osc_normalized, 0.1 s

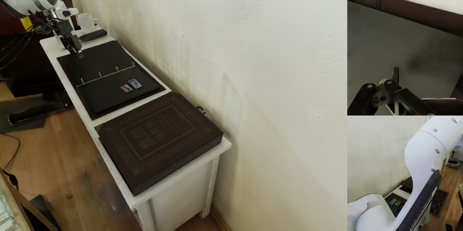R 546 417 47, 4 -31 -95, -3 95 -31, 76. Camera 182 -589 570, 50 52 -69, 70 -72 -3

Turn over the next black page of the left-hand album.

[0.010, 0.039, -0.010, 0.000, 0.000, 0.000, -0.71]
